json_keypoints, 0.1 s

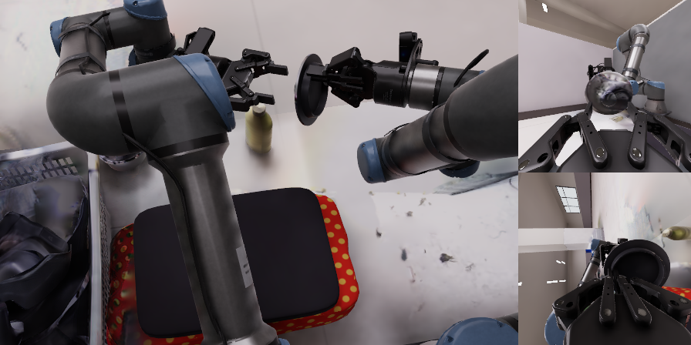R 522 -103 424, 48 85 -21, -10 -18 -98, 6. L 557 -45 361, -49 -85 21, -86 50 0, 71. Camera -125 100 1213, 50 -8 -86, -16 -99 0
{"right": {"points": [464.3, -204.7, 448.7, 523.6, -100.3, 436.5, 521.0, -104.9, 411.3]}, "left": {"points": [615.5, 56.3, 336.0, 517.5, -22.6, 361.0, 595.8, -68.0, 360.5]}}

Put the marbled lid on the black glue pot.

{"right": {"points": [464.3, -204.8, 448.8, 523.2, -100.8, 434.0, 521.2, -104.4, 414.2]}, "left": {"points": [610.1, 46.9, 338.1, 512.1, -32.0, 363.1, 590.3, -77.4, 362.6]}}
